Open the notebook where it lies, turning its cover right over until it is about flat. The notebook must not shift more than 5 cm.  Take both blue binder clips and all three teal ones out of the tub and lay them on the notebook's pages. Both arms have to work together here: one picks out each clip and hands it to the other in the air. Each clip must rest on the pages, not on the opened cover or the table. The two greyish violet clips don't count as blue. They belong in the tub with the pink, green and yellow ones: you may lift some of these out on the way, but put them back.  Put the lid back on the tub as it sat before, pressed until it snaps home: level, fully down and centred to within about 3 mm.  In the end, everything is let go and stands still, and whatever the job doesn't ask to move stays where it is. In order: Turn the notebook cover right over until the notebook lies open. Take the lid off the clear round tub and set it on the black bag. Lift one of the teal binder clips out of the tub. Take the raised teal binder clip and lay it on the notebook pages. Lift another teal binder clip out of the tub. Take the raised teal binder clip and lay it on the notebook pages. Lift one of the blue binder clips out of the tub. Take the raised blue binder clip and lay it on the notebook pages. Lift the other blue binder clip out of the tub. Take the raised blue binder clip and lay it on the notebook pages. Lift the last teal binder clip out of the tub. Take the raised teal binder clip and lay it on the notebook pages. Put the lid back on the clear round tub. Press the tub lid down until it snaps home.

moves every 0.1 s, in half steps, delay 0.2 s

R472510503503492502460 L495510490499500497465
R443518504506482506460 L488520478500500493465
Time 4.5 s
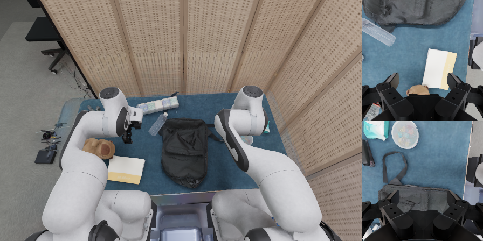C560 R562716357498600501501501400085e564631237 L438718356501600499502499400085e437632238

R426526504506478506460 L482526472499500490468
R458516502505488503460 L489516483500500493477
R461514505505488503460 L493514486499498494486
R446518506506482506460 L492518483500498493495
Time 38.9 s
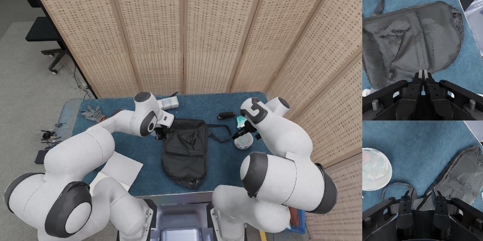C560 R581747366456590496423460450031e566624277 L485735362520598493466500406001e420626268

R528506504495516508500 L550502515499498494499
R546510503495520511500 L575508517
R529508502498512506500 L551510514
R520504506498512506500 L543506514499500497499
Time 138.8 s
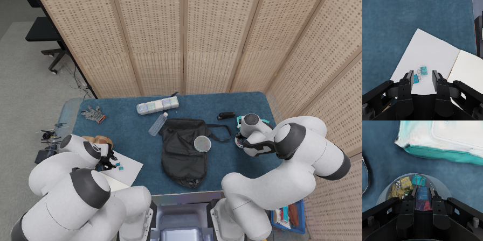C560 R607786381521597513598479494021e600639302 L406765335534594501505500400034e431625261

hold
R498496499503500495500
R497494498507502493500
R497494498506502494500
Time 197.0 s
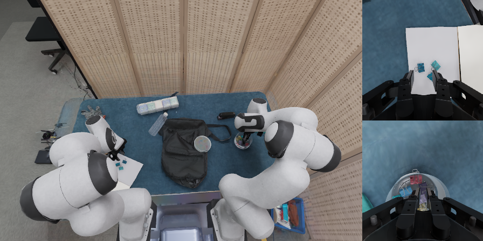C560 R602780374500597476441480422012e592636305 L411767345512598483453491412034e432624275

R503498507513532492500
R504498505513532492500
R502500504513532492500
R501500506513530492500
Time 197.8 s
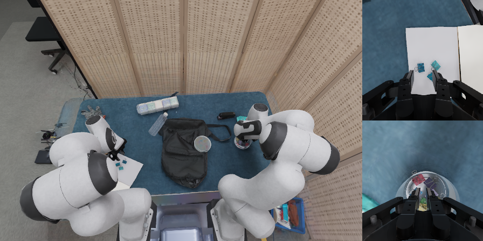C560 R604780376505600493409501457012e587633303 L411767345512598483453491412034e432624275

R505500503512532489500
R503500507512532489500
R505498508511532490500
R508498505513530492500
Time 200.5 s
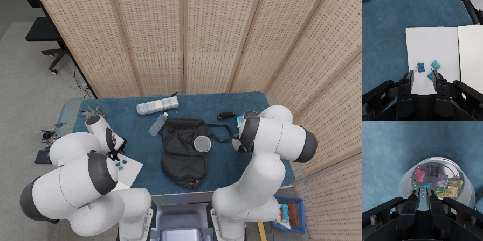C560 R607784379523597508405521521012e573634311 L411767345512598483453491412034e432624275

R502510501e476508518
R497510501
R498508499
R504502498
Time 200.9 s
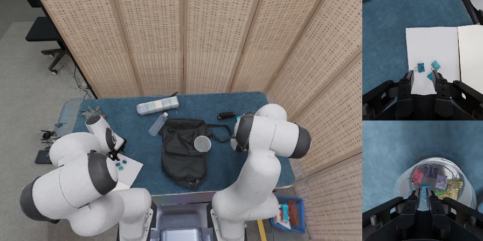C560 R606786380523597508404521521012e570635314 L411767345512598483453491412034e432624275

hold
hold
hold
R500500500
R500500500
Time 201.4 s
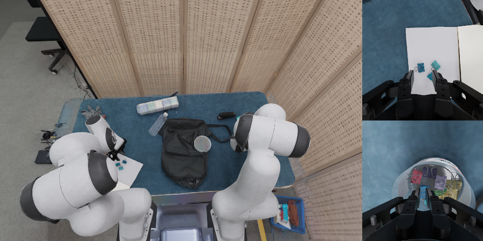C560 R607786380523597508405521521012e570635314 L411767345512598483453491412034e432624275

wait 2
R497502498495486504500
R496504495490474505500
R497502493488470504500
R494500494487470501500
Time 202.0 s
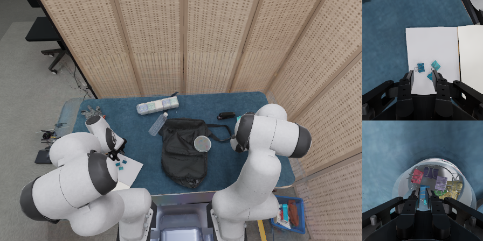C560 R607786380521598508403520511012e572635314 L411767345512598483453491412034e432624275

R496498495489470502500
R498498496490470501500
R498500499490468501500
R497500501489468498500
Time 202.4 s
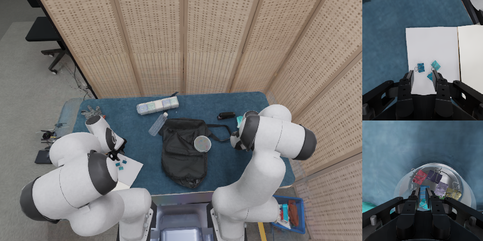C560 R606786379519598504403519487012e574635313 L411767345512598483453491412034e432624275

R497498501491470499500
R497500501493468500500
R498500499494468501500
R498500499494468501500
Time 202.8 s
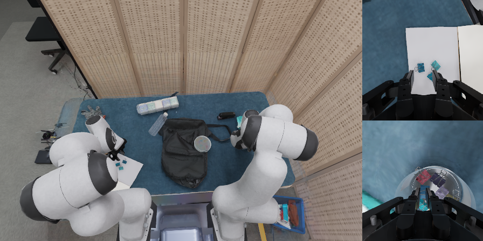C560 R606786379519598503409518462012e576635312 L411767345512598483453491412034e432624275

R497500498494468501500
R497500498494468501500
R496500500494466501500
R496500500496466502500
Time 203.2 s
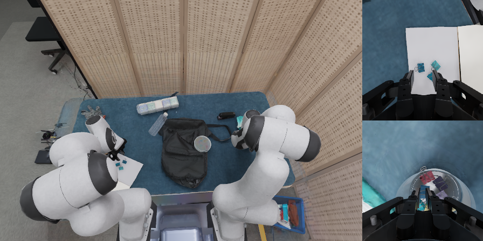C560 R606786379518598503421516441012e577635312 L411767345512598483453491412034e432624275

R496500500498468503500
R495500497498468503500
R495500497498468503500
R495500497497468505500
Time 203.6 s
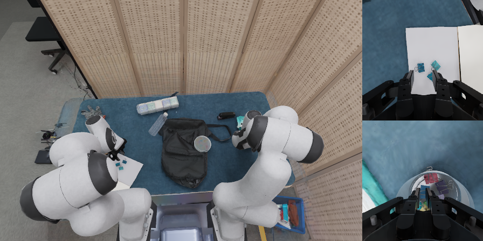C560 R606786379515599505438514423012e579635311 L411767345512598483453491412034e432624275

R495500497498482503500
R497500498
R497500498
R497500498
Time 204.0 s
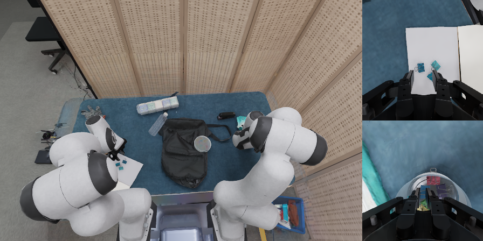C560 R606786379513599506449512415012e581635310 L411767345512598483453491412034e432624275

R500500500
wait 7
R496490495496500495509
R492478490492500490509
R494480491494500491506
R500488500
R506500499
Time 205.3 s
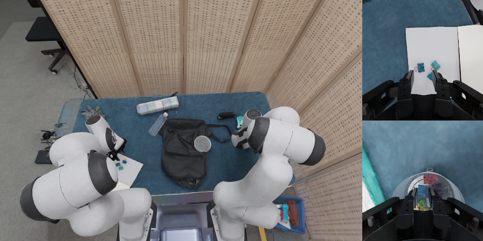C560 R604783378517598502450510414021e579634309 L411767345512598483453491412034e432624275

hold
R500498504
hold
hold
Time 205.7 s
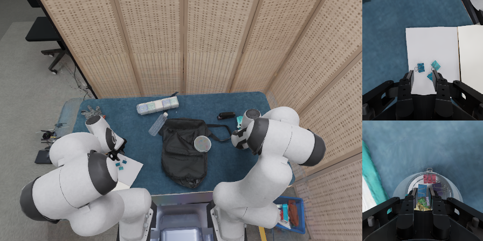C560 R605783378517598502450510414021e578633308 L411767345512598483453491412034e432624275

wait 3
R502502501
R503506499
R503510499
R503512502
R503512502
R503512502
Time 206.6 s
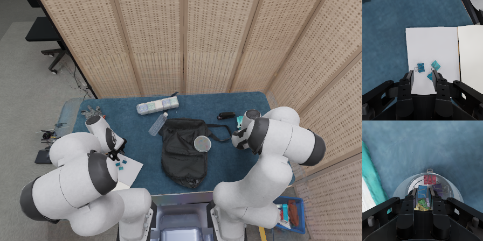C560 R605784378517598502450511414021e579634309 L411767345512598483453491412034e432624275

R502512501
R502512501
R502510501
R502512501
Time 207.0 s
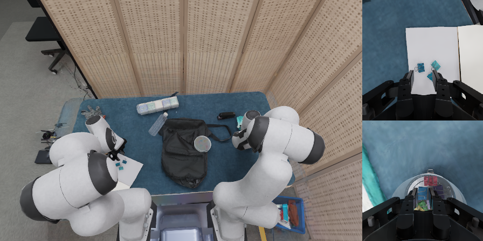C560 R606786378517598502450511414021e579635311 L411767345512598483453491412034e432624275

R501508503
R500500500
hold
hold
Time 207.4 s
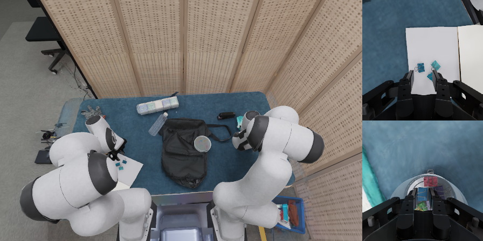C560 R606787378517598502450511414021e580635311 L411767345512598483453491412034e432624275

hold
R500502500500500500490
R500502500500500500490
R500502500500500500493
R500502500500500500495
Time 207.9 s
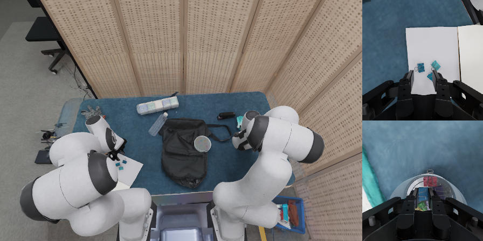C560 R606787378517598502450511414016e580635311 L411767345512598483453491412034e432624275

R500502500500500500495
R500502500500500500495
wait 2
R496472500 L529494507497494493491
R489444498 L556490513497490486491
R486418496 L573484519498490482493
R490444493 L545488512500492488500
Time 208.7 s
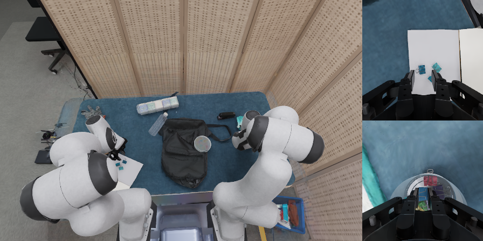C560 R605783378517598503450511414016e578634308 L417766346517597482456492411024e432624275

R480456494499498502490 L544488509500492488500
R470454495500498504490 L559486512498490484500
R459430493500496504490 L577484517498490482500
R475452491 L545488512499494490500
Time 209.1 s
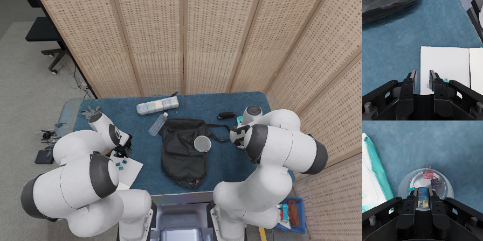C560 R601772378516599503451511414016e573628298 L428764349528595484462495408024e432624275

R463478490501494510490 L538490511499494490500
R448488492501488517490 L555488512498490484500
R426474493503484521490 L576484518498488482500
R454476494502492511490 L545490512499494490500
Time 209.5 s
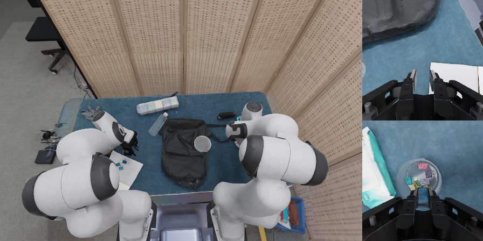C560 R593765376509600504455508411016e567625290 L439762351538591485467498405024e433624275

R458486492501492510490 L538490511499494490500
R446490491500488514490 L552488512498490484500
R423482490501486520490 L572484518498490482500
R451482492501492513490 L546492513499494490500
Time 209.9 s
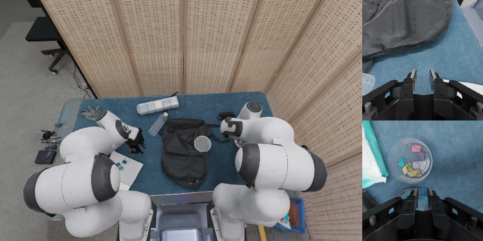C560 R581762375499600505461504408016e564624285 L449760354547587487474499403024e433624276

R456486491501492513490 L545490512499494490500
R443488492502488516490 L553486513498490484500
R423480490502486518490 L573484516498490482500
R451484492502490511490 L546492513499494490500
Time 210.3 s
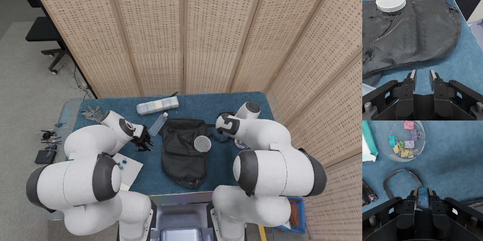C560 R569759374487599506468502405016e562624281 L461757357556582489480500402024e434624278

R456486491501490513490 L545492512500494488500
R444488490501488517490 L555486514500490486500
R423480490501486520490 L570484517499490483500
R450484496502492511490 L549490513499494490500
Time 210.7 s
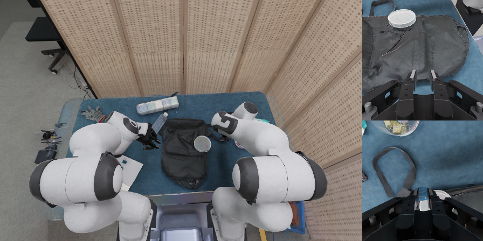C560 R558757372476597505476499403016e561624277 L471755359564577492486501401024e435624280

R457486493501492513490 L543490514499492487500
R444486490502488516490 L554488516498490484500
R423480490501484520490 L572486518499490483500
R448484495502490511490 L549492513499494490500
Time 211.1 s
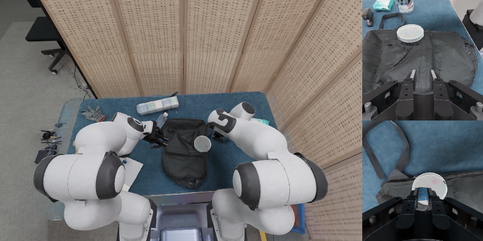C560 R546754371466594504484498401016e561624275 L482753362571570496493501400024e436624282

R454486494501492513490 L545492512500492488500
R445484493502488516490 L552490515500490486500
R427480491502486518490 L568490516499490483500
R451484495501492513490 L550494511499494490500
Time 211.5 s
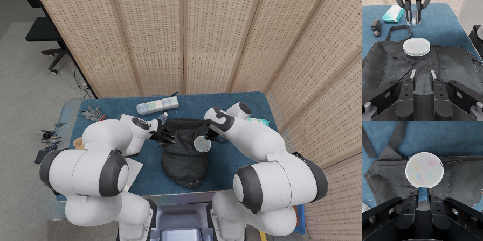C560 R534752369456590502492498400016e561623275 L493751365578563500500500400024e438624285

R464490493501494510490 L534502510502496494500
R466490494501492510490 L532506506
R462488497501492510490 L536510504
R471492498500494507490 L530506505
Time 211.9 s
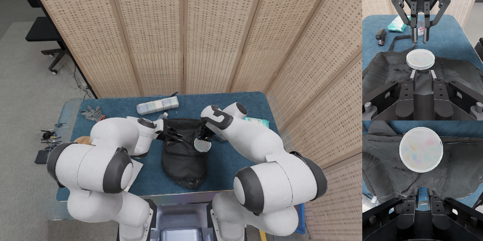C560 R524749368449586500498499400016e561623275 L502751366581559503503500400024e441625288

R479494499501496506490 L520500506502500497500
R481494497501496506490 L517502504
R482494498501496506490 L518504502
R484494499500496504490 L518502502499500497500
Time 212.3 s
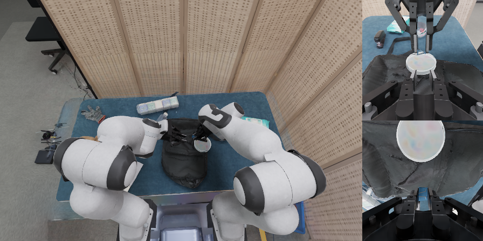C560 R519748368446584499501499400016e561624275 L506753367581558503504500400024e443626291

R484494499500496504490 L516500505
R482494498500496504490 L514502504
R488494497 L512500503
R494496498 L508498503
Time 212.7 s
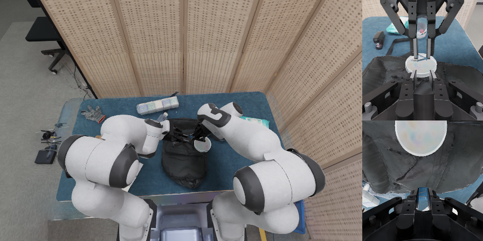C560 R516748367443582497504499400016e560624276 L509754367582558503504500400024e444626292

L503496502
L503496502
hold
hold
hold
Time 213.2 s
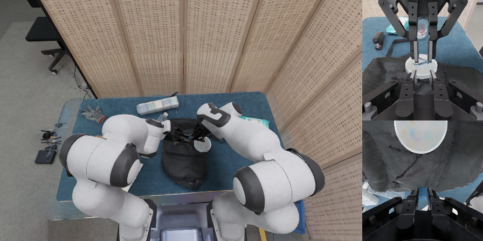C560 R516747367443582497504499400016e560624276 L510754367582558503504500400024e445626293

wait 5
L506500499
L512500500
L513500499
L511502502
L512504500
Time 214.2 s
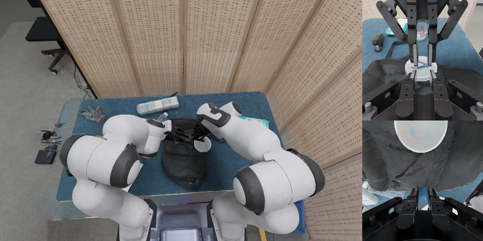C560 R516747367443582497504499400016e560624276 L512753367582557503503500400024e445626293

L512504503
L506504502
hold
hold
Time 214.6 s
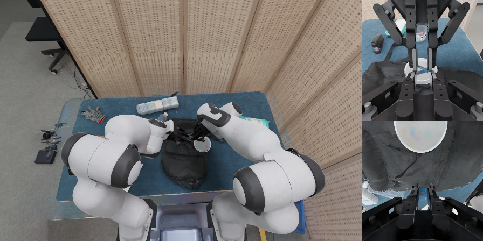C560 R516747367443582497504499400016e560624276 L514753367582557503503500400024e446626293

hold
L502500501
L503496502
L506492502
L506492502
L506492499
L500500500
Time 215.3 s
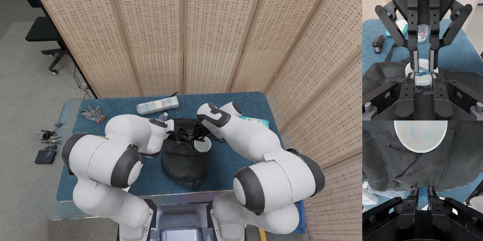C560 R516747367443582497504499400016e560624276 L514753368582557503504500400024e446626293

hold
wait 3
L500500500500500500476
L500500500500500500476
L500500500500500500479
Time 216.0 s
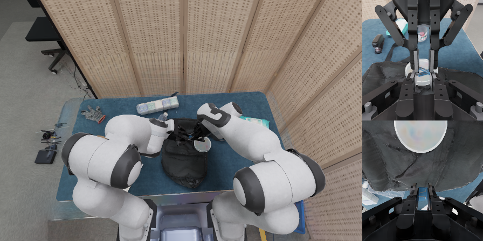C560 R516747367443582497504499400016e560624276 L514753367582557503504500400021e446626293

L499500502500500500484
L499500502500500500484
L499500502500500500484
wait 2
R500500500500500500521
R500500500500500500521
